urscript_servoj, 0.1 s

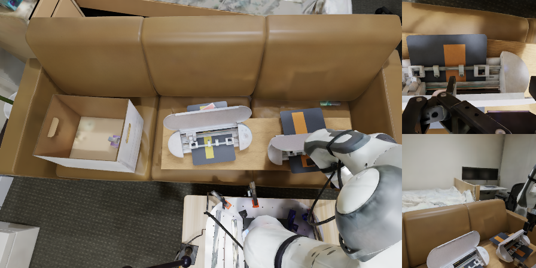R joints -19 7 -18 -161 18 166 -58, 278 -238 340, 2 2 -100, -8 100 2, 88. Camera 155 203 1242, 26 4 -96, 0 -100 -4
servoj([-0.3335, 0.1267, -0.3135, -2.8165, 0.3066, 2.9040, -1.0059])
rq_move(1)

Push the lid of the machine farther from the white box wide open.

servoj([-0.5328, 0.4504, -0.1431, -2.5872, 0.4868, 2.9974, -1.2244])
rq_move(0)
